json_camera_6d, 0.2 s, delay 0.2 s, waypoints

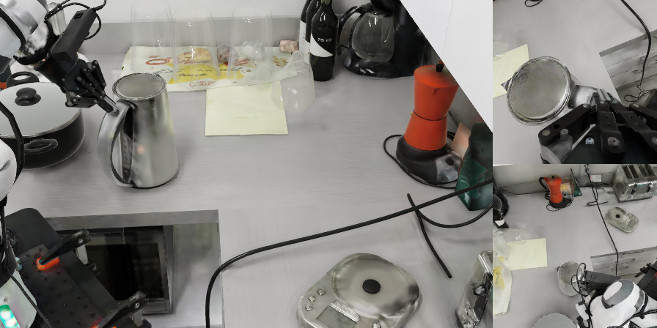R -274 -115 1288, 65 59 48, -22 75 -62, 0. Camera 911, 0 -80 -60
{"arm": {"position": [-0.274, -0.115, 1.288], "rotation": [0.727, -0.293, -0.621, -0.223, 0.755, -0.617], "gripper": 0.000}}

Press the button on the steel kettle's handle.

{"arm": {"position": [-0.272, -0.103, 1.302], "rotation": [0.734, -0.290, -0.614, -0.240, 0.735, -0.634], "gripper": 0.000}}
